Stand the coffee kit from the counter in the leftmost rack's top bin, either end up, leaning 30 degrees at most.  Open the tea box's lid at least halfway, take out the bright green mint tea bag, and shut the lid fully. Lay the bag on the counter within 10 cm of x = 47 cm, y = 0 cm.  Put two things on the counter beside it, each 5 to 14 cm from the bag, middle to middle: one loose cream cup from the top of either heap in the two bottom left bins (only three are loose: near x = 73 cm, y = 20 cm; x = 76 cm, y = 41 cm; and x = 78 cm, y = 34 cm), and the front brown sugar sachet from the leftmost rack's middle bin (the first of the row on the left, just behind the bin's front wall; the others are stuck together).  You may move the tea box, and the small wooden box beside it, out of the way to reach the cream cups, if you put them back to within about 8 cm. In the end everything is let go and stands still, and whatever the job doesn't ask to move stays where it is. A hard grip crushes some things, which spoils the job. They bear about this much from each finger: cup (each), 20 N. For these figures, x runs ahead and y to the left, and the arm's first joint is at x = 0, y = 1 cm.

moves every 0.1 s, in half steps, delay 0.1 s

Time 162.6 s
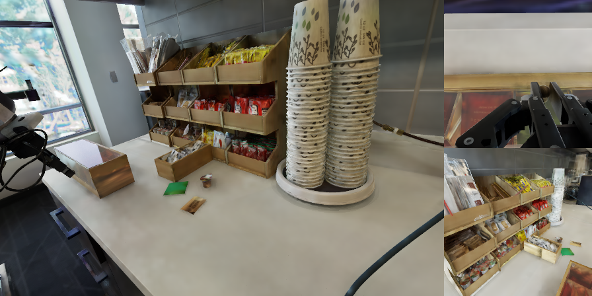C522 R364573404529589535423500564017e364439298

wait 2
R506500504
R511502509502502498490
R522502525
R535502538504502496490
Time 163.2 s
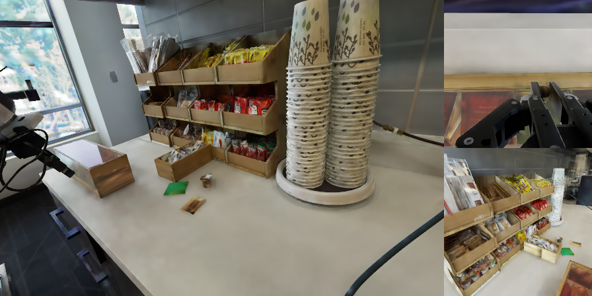C522 R365573404529589535422500563017e365439298

R550502561508504495490
R564502580510506493490
R553502575508508495490
R556504584508508497490
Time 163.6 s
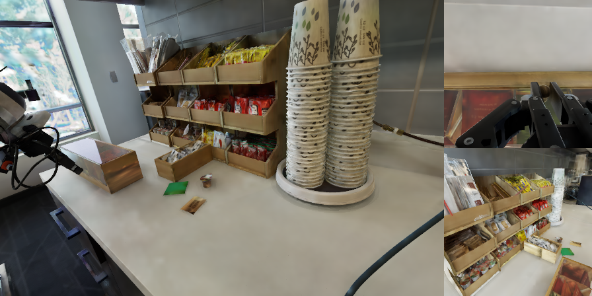C522 R372572409531587538421501562017e367439302

R556504590508508497490
R554504585508508495490
R558506590510508495490
R563506594512508493490
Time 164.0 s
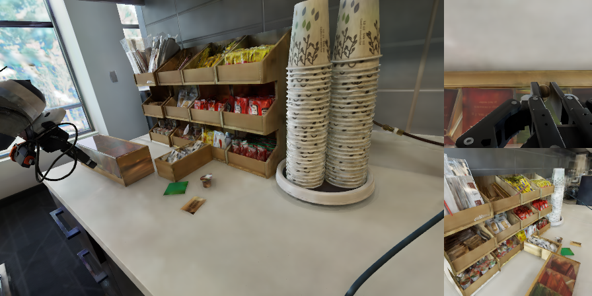C522 R378572418533585541421501562017e371441309

R558506588510508495490
R564506592510508493490
R569506596510508493490
R562506588510508493490
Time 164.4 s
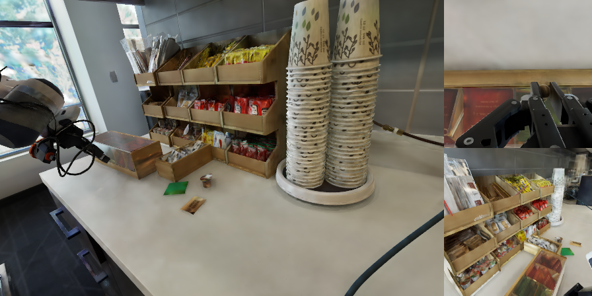C522 R386572427535583544421501561017e375443316

R564506588510508493490
R560506584510508493490
R555506578510510493490
R545506565510510495490
